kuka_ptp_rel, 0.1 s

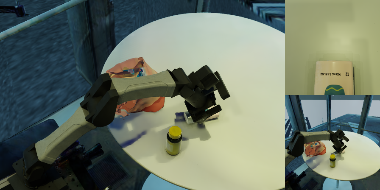R joints -18 144 132 -45 -4 9, 560 -164 23, 55 -10 -83, -39 -91 -14, 61. Camera -128 -673 1093, 42 50 -76, 77 -64 1

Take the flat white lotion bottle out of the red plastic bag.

PTP_REL {A1 0.04, A2 -3.76, A3 -2.10, A4 -0.75, A5 0.01, A6 0.03}
